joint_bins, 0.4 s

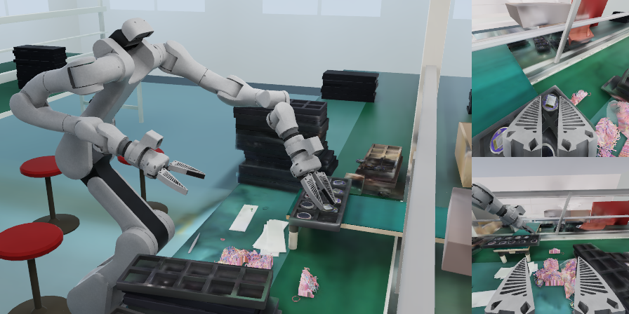R joints -127 3 7 -164 5 -18 5, 345 -258 274, 94 -1 -35, -1 -100 -1, 119. L joints -10 9 56 -64 -59 54 13, 740 -108 203, 58 -40 -71, -57 -82 0, 41. Camera 974 -1609 903, -32 88 -34, 94 34 0

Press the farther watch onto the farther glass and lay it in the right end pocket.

128 128 128 128 128 128 128 252 122 119 135 149 134 119 114 72
